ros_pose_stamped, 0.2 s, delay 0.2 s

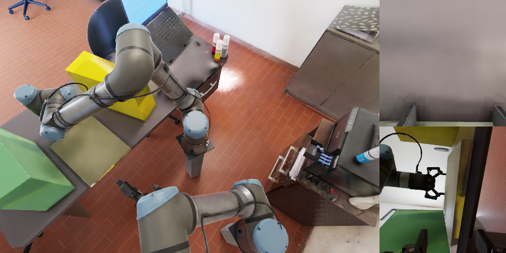R -406 200 35, -39 92 -4, 12 0 -99, 61. L -562 608 5, -1 5 -100, 92 38 1, 88. Camera -232 -96 881, 23 41 -88, 87 -49 0
right_pose: {position: {x: -0.4063, y: 0.2003, z: 0.0350}, orientation: {x: -0.699, y: -0.185, z: 0.101, w: 0.684}}
right_gripper: {position: 0.0612}
left_pose: {position: {x: -0.5625, y: 0.6079, z: 0.0053}, orientation: {x: -0.556, y: -0.831, z: -0.018, w: 0.021}}
left_gripper: {position: 0.0876}

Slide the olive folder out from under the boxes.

right_pose: {position: {x: -0.4110, y: 0.2141, z: 0.0064}, orientation: {x: -0.696, y: -0.133, z: 0.127, w: 0.694}}
right_gripper: {position: 0.0613}
left_pose: {position: {x: -0.5484, y: 0.5745, z: 0.0067}, orientation: {x: -0.565, y: -0.825, z: -0.015, w: 0.024}}
